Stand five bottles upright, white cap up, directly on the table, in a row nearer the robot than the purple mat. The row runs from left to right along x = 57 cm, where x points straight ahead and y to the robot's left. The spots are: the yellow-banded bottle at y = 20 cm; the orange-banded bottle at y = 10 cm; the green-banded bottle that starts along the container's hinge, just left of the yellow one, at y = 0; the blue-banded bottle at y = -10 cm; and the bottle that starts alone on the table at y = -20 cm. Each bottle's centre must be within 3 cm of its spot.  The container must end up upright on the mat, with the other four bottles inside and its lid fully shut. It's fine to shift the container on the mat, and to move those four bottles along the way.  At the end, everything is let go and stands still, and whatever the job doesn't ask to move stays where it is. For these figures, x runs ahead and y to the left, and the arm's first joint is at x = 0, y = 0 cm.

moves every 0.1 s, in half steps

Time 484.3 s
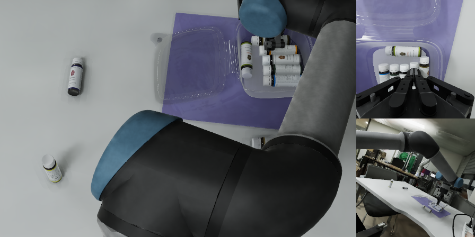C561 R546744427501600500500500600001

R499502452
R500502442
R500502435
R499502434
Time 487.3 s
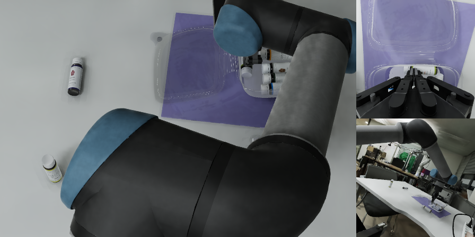C561 R534744419500600500500500600001

R528500502
R538500502
R538480503501500502538
R532460503501500502538
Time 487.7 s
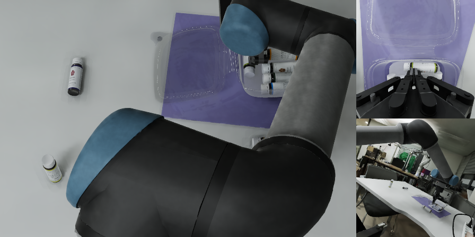C561 R538743419500600500500500600001

R541442513501500502538
R553426524500500500538
R561422530500500500523
R564426534500500500509
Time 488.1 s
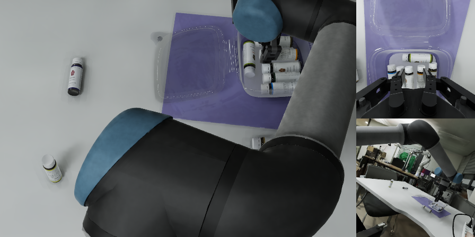C561 R543737421500600500500500600039

R554442528
R543456521
R531470514
R519480509
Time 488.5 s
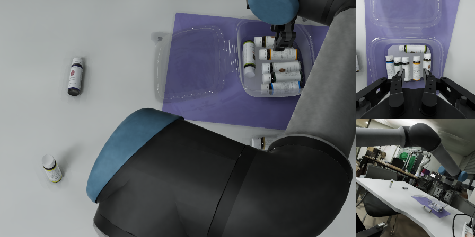C561 R548731423500600499500501600039

R514486504
R509490504
R507492502
R505492503
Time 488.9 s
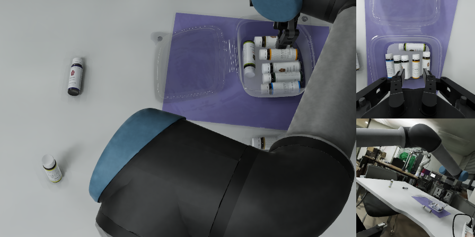C561 R549730424500600499500501600039

R502494501
hold
hold
hold
hold
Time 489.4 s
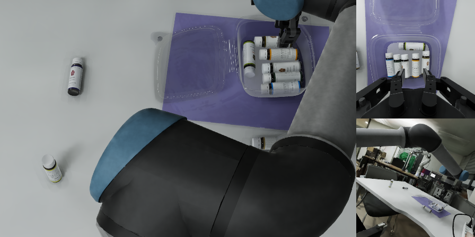C561 R549730424500600500500500600039

R496506499503502495487
R492510500504502491487
R479522500508504479487
R467530501511504468490
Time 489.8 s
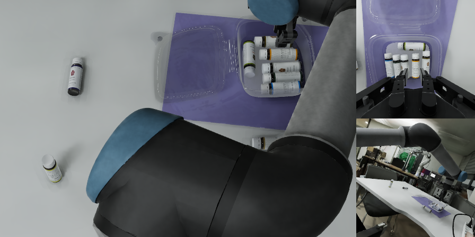C561 R548732424503600501501499600027

R457538502516504460500
R452542501518504455500
R463548502516504462500
R474552503513504471500
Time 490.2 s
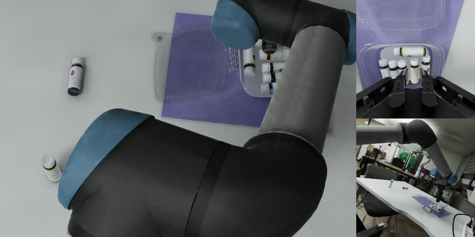C561 R544738424520598507502493600026

R488550503509502481500
R497548505505502490500
R501544504503500495500
R502538501
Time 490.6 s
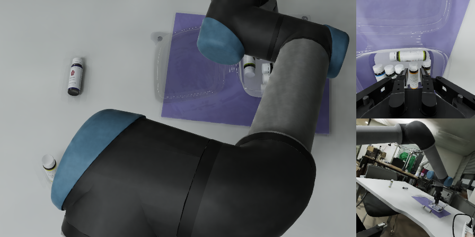C561 R543743425526596510502490599026

R500528500
R499520498
R499514498
R499510498
